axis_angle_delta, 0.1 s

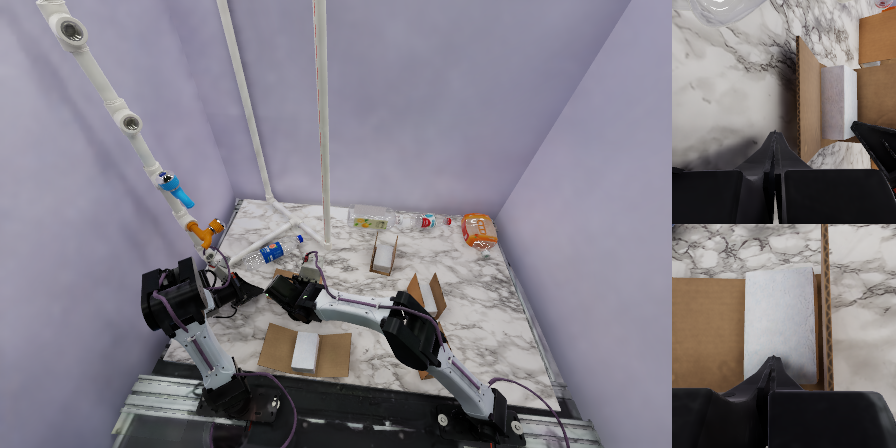R 313 177 54, 81 4 -58, -6 -99 -14, 0. L 322 337 24, 74 -57 -37, -4 -58 82, 0. Camera -130 58 851, 68 4 -73, 7 -100 2

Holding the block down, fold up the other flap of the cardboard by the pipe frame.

right position: -0.4 -0.1 -2.5; rotation: -0.55 0.80 0.24 2.6
left position: -0.5 -0.9 -0.8; rotation: -0.26 0.93 0.25 1.7
